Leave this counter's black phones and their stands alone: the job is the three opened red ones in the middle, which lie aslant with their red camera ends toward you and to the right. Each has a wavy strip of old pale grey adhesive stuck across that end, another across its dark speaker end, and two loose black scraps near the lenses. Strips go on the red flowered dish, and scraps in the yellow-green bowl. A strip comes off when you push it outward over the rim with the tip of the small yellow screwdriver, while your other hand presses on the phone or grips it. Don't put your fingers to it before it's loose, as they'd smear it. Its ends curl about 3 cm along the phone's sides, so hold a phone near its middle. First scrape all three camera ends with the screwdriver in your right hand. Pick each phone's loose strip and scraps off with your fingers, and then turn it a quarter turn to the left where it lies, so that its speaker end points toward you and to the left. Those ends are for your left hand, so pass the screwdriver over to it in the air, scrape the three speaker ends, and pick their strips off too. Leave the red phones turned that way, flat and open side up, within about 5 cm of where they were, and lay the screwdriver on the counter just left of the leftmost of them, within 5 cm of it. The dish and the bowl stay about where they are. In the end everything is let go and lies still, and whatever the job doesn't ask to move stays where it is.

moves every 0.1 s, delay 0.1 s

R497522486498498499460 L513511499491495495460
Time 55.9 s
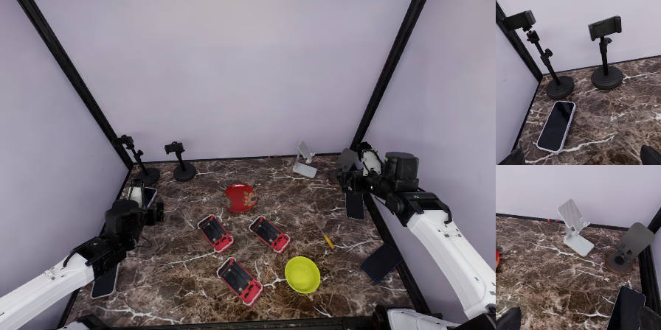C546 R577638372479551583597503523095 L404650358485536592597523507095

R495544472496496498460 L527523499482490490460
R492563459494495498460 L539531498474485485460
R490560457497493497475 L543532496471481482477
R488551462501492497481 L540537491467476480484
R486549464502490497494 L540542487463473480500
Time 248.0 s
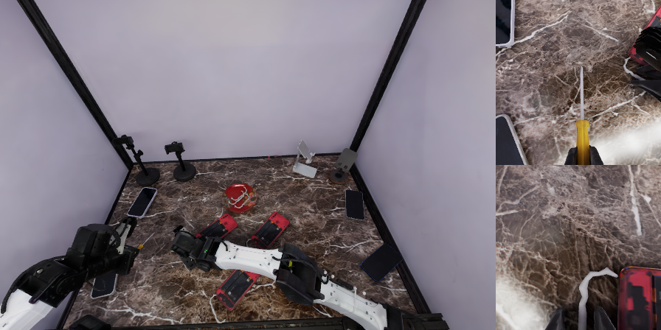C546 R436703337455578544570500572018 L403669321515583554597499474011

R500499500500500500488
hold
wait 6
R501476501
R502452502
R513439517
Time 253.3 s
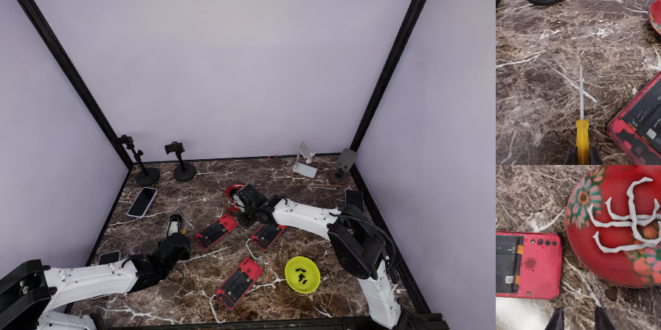C546 R486692362461583541574502567025 L429692344501561579600503497011

R522487428499520499500 L498518501507497497490
R520489438500519499500 L495524497504497499490
R522496445499518498500 L494525495502498500490
R522499463499517498500 L495519496503498500490
R521501475499515497500 L495515496503498500490
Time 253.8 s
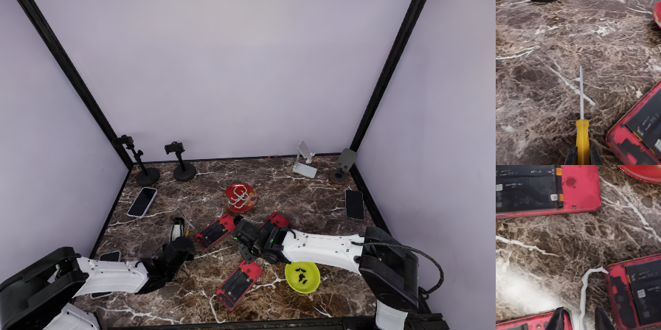C546 R491692333469585542582502557025 L431699346501558582600500499011

R518498489501512498500 L494513495
R514494498502510498500 L493512494
R512492502503507498500 L492511493
R510491503503506499500 L492511493
R509490503503505499500 L492510493
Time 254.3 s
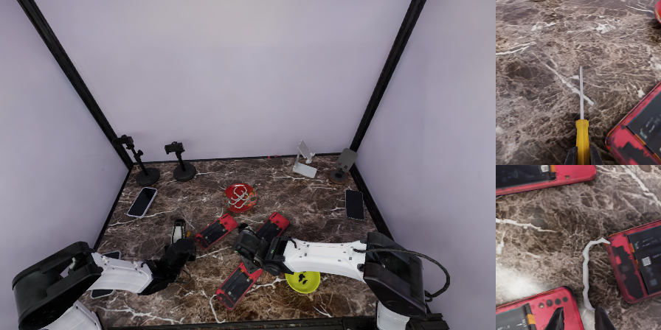C546 R494694328473586542586502551025 L431701346501556583600498499011

R509491502503505499500 L492508492
R508492502502504498500 L491507492
R506495501501502498500 L491507492
R504500500 L491507492
L492507493
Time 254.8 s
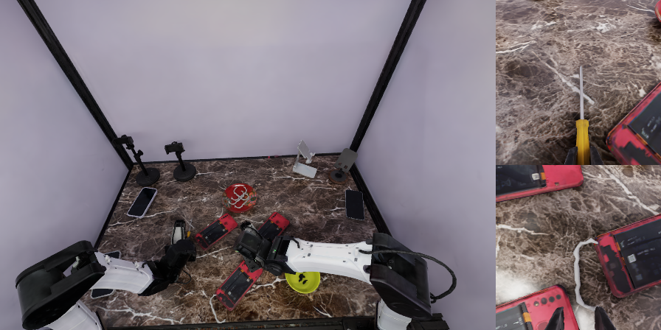C546 R496691329476586545588500547025 L431702346501556583600499500011

L495504496
R498499500 L498501498
R498499500 L499500499
R498499500
R498499500
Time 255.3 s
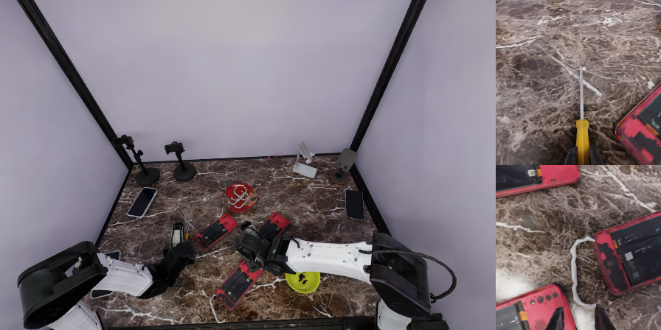C546 R496692329477586545588499547025 L429703344499555583600500501011

R498499500
R498499500
R498499500
R498499500
R498499501
R498499500
R498499500
R498499501
R498499501
R498499501
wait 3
L500500500499500500518
L500501500499500500518
L500501500499500500516
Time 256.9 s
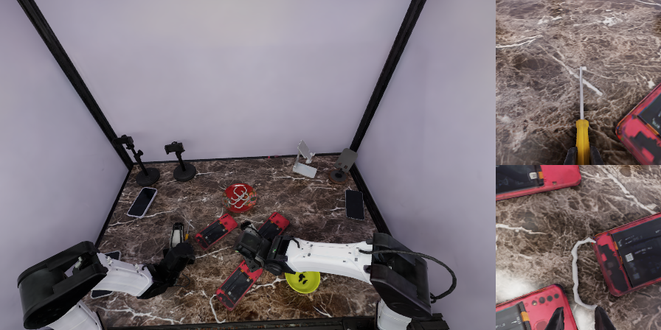C546 R496691329476586546588499547025 L429703344499555583600500501019

hold
hold
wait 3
L502480497
L503460495
L512459479495499499500
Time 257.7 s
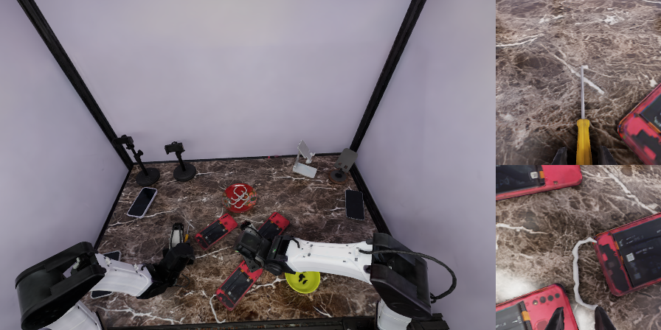C546 R496691329476586545588500547025 L428701343498557582600502501027

L523466467493498498500
R491507509501496501500 L526488451489496500500
R481513519501491502500 L518505442485492504500
R481521522501492502500 L514506438485489504500
R486527521500494500500 L515503437486487503500
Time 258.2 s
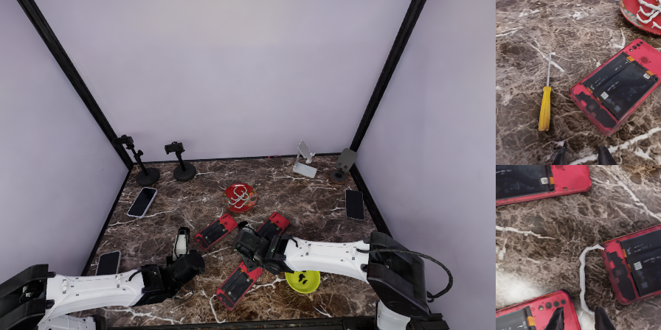C546 R491693332472585545585501552025 L443692326504567574600496498027

R496525513 L517502432485486503500
R499519506500499499500 L517503429485485503500
R499514503 L518503426484485503500
R501516502 L519503425483485503500
R504519500 L515504431484486503500
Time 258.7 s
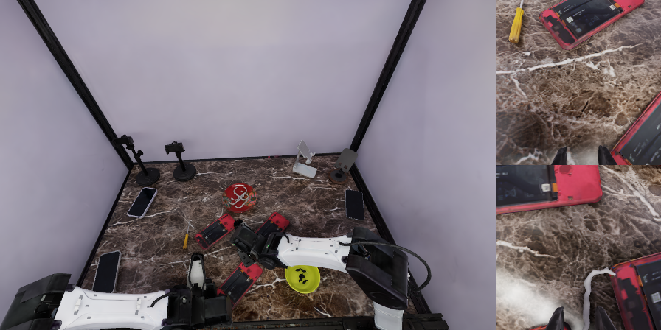C546 R489698335470584544584501554025 L458691298499580559600495508027

R507521499498501497500 L513503438485487503500
R509520498498501497500 L506503454488489504500
R509520497498501497500 L502503466491491504500
R510519497498501496500 L497503481495494504500
R510517497498501496500 L495503490498496504500
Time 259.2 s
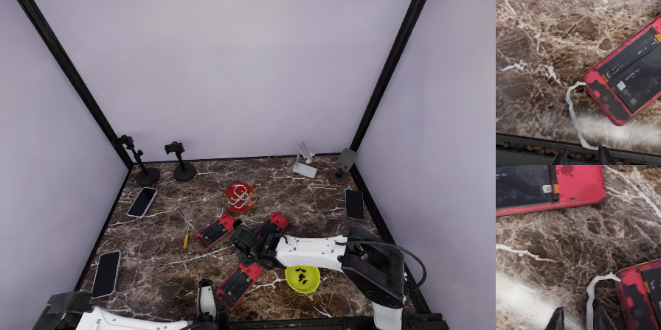C546 R488699335469584545584502554025 L464692282495588547598496518028

R510516497498501496500 L496502495499498504500
R510515497498501497500 L498502498500499503500
R509515497498501497500 L500501498
R509514498498501497500 L500502499
R506510499
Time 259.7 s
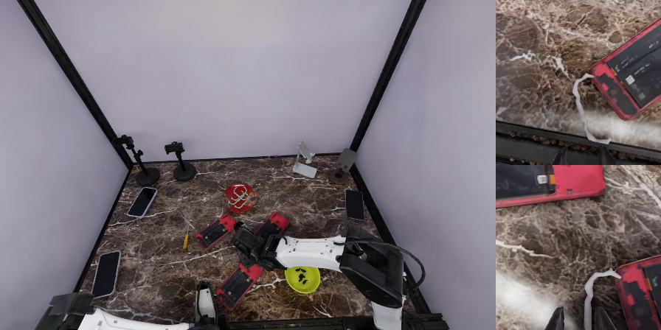C546 R490702335471585544584500554025 L463692280492589545598498521028

R503504501
hold
hold
hold
hold
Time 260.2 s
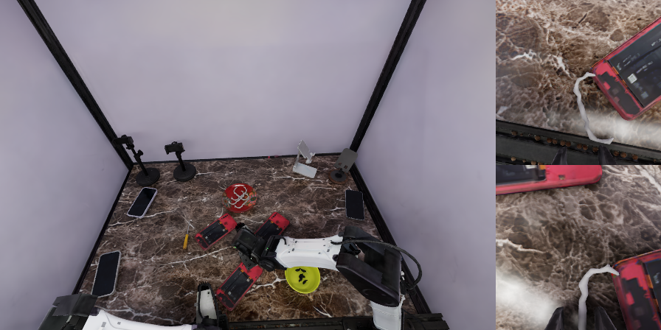C546 R491704335472586543584500554025 L463692280491589545598500521028

hold
R500499500500500500476 L500499500500500500496
R500499500500500500476
R500499500500500500487
hold
hold
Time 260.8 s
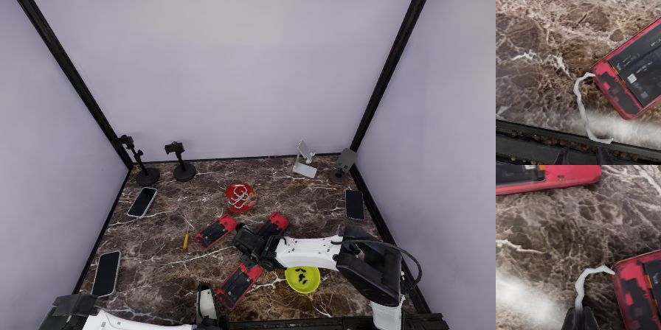C546 R491704335473586543584500554005 L463692280490589545598500521024

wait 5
R499476501
R499452502
R493435518502500501496
R488424533504500504496
R484441554506500504496 L503507509500501498500
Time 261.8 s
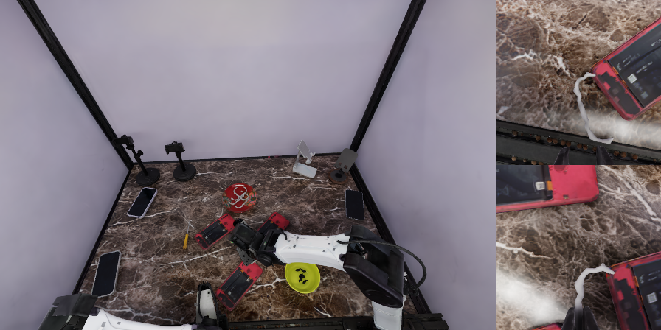C546 R487691339471585545585501553005 L463692280490589545598500521024

R486467565506499502496 L505514518500502497500
R484492570506498499496 L503520522
R481511571505497498496 L498524524501501499500
R478512570505496498496 L496521518
R475503571506495501496 L497519512501502500500
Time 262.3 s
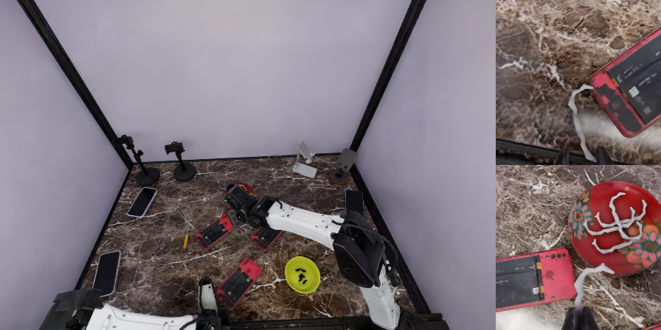C546 R479684368468579553586502550005 L463697285492589544597498522024

R475502567507495502496 L498519508
R478508561507496502496 L498521506
R486526538504496500496 L496520505502501502500
R492539518501496498496 L494518506502501503500
R496535503500496498496 L494514506502501502500
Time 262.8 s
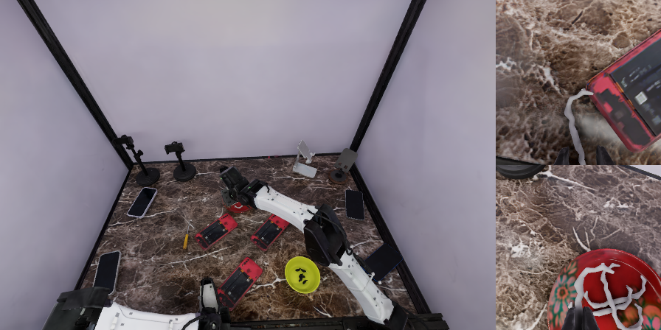C546 R472687390465573558586501551005 L464701285492589544598498521024

R494521501502497500496 L494512507
R493509502503498501496 L494510506
R493502503503498501496 L495508507
R494502502502498501496 L495508506
R495503502 L494507507
